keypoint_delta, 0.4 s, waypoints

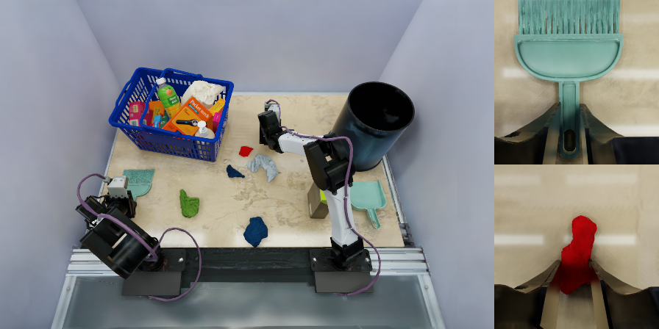R 96 960 664, -1 67 74, 100 0 1, 32. L -422 959 366, -1 60 80, 100 0 1, 21. Camera 978, 1 88 48, 100 -1 0

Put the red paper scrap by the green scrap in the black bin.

R522426478507507494496505495 L500500500478500500521500500
